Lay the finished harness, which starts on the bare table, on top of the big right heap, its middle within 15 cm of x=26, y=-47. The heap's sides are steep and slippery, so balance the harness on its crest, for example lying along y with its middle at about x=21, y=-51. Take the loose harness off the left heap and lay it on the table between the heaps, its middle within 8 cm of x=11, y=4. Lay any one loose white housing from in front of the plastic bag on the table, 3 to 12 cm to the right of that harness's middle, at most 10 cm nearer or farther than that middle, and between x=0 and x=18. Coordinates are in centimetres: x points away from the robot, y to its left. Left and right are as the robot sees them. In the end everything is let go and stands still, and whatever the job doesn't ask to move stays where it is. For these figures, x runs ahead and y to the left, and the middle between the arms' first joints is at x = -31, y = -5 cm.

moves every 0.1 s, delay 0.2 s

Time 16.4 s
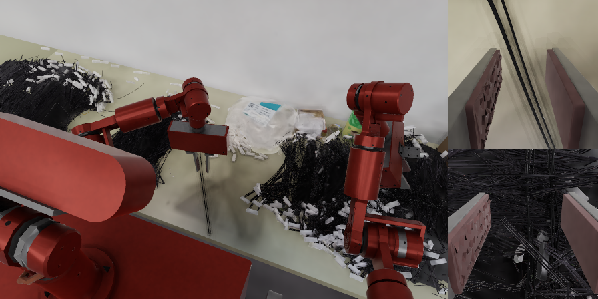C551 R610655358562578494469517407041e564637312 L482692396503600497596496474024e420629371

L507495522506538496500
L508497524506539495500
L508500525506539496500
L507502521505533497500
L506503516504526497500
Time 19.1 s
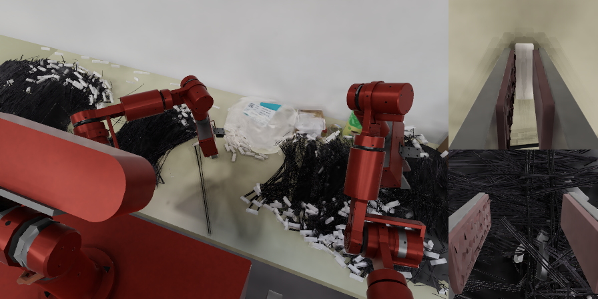C551 R610655358562578494469517407041e564637312 L490703415517598503518500402009e422622373

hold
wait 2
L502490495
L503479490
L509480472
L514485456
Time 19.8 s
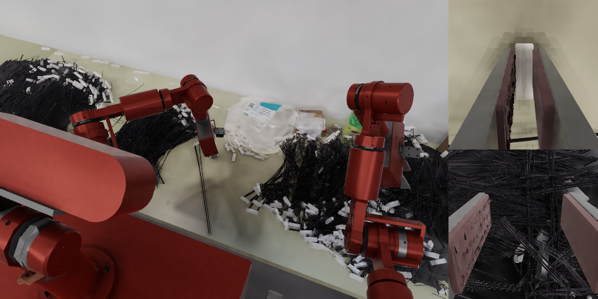C551 R610655358562578494469517407041e564637312 L491699412517598503518500402009e422624372

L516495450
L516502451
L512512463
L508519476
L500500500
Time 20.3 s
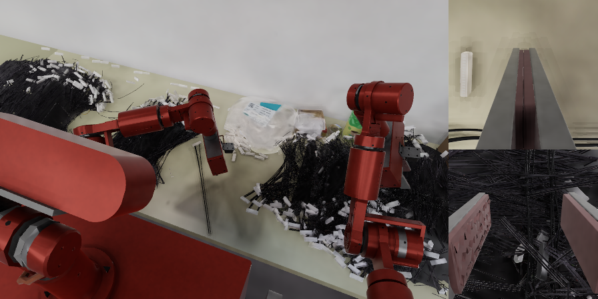C551 R610655358562578494469517407041e564637312 L499697389517598503517500401000e421631369

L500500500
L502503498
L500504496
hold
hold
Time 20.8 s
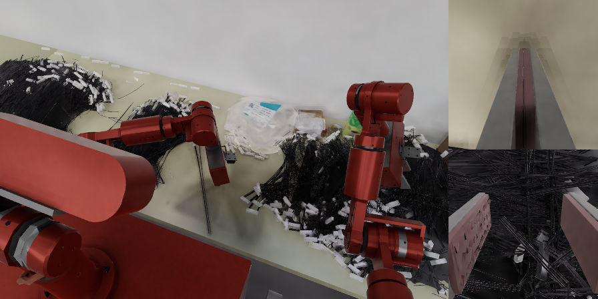C551 R610655358562578494469517407041e564637312 L498701388516599503518500402000e421633368

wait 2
L496492509500500500515
L492485518500500500515
L487486531500504500513
L484489539500508500506
L487497529501506500500
L494503515501503499500
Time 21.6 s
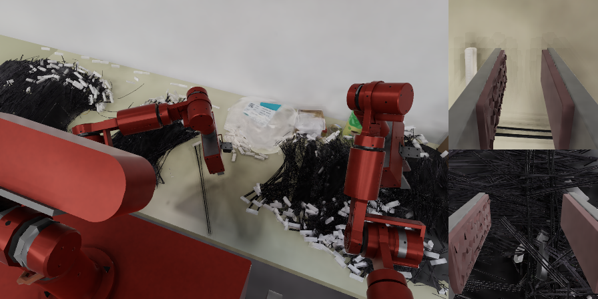C551 R610655358562578494469517407041e564637312 L493695399516599502511500401021e420630371

L498504506
hold
hold
hold
hold
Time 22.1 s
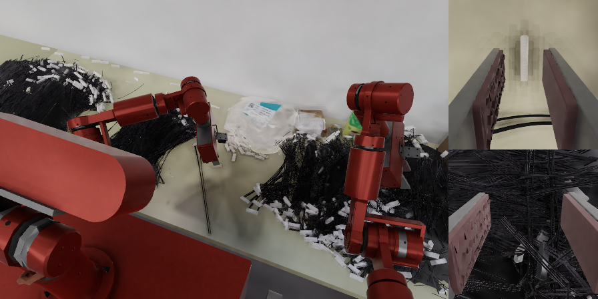C551 R610655358562578494469517407041e564637312 L492696403517598502509501400021e418628373

L500510499500501500500
L501520499
L502519500
L502514500
L501507500499500500479
L500503500499500501479
L500500500500500501494
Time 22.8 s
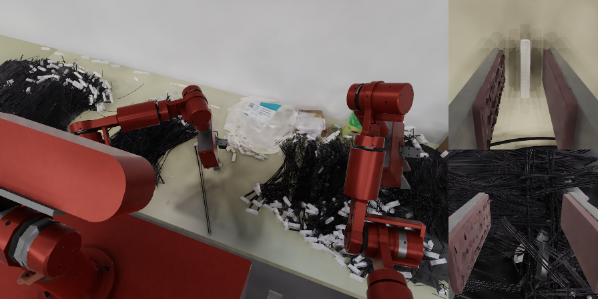C551 R610655358562578494469517407041e564637312 L492704403517599501508500400007e419629372

hold
hold
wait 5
L501492497
L502483495
L507481484
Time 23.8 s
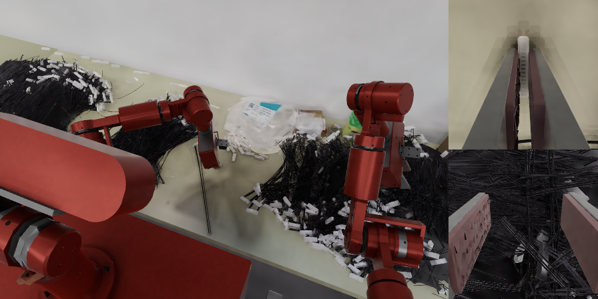C551 R610655358562578494469517407041e564637312 L492703403517599501508500400004e420629372

L511481473
L512493469
L511505469
L508514477
L505518487
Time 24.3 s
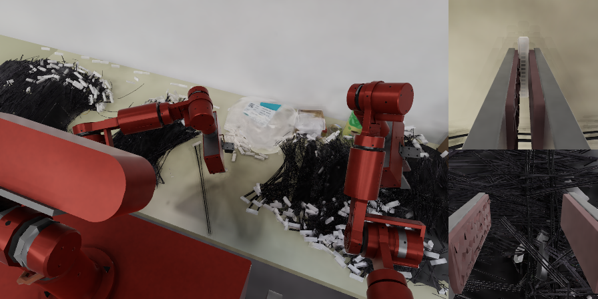C551 R610655358562578494469517407041e564637312 L497697390517599502508500400004e421631370

L502516494e501514491
L500511498e500511492
L500505498
hold
hold
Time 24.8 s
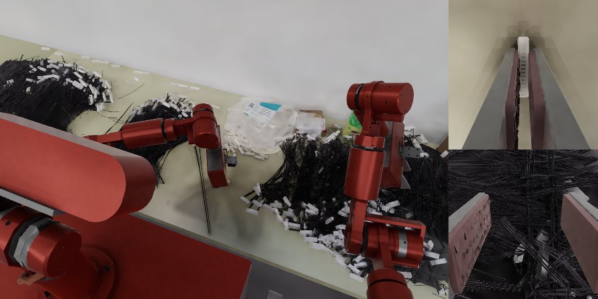C551 R610655358562578494469517407041e564637312 L499703387516599502508500400004e422635366

hold
L500501500500501499520
L500500500500501499520
L500500500500500500510
hold
hold
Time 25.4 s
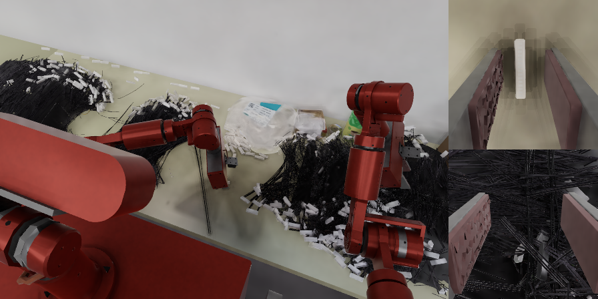C551 R610655358562578494469517407041e564637312 L499703386517599501507500400023e422636366

hold
L499487500
L498475500
L483465500
L467460500
L467470502
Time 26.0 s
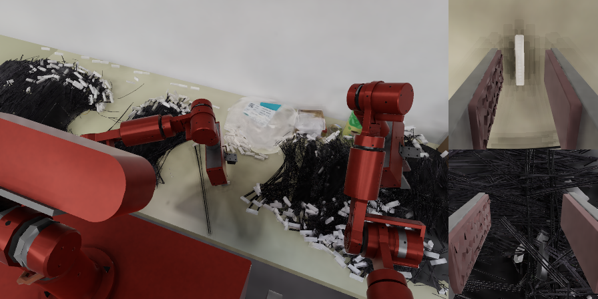C551 R610655358562578494469517407041e564637312 L496694386517598501507500400023e420635368

L474481501
L486491500
L496498500
hold
hold
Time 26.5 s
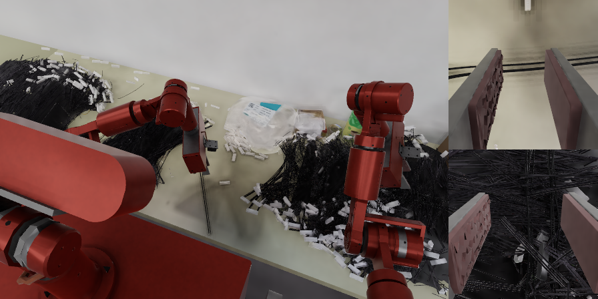C551 R610655358562578494469517407041e564637312 L485685386517599502507501400023e412636373

hold
hold
hold
hold
hold
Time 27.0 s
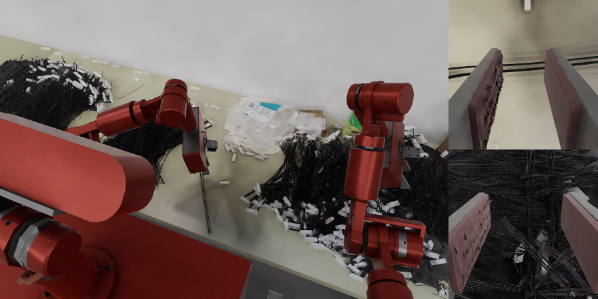C551 R610655358562578494469517407041e564637312 L485685386517599502507501400023e412636373

hold
hold
hold
hold
hold
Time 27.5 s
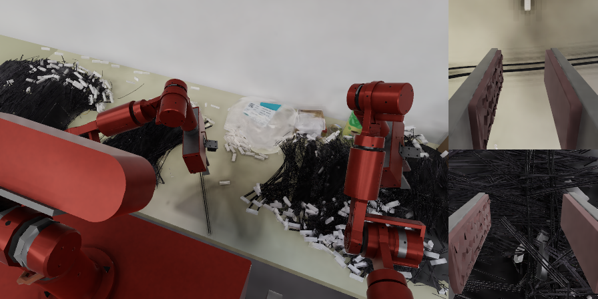C551 R610655358562578494469517407041e564637312 L485685386517599502507501400023e412636373

done
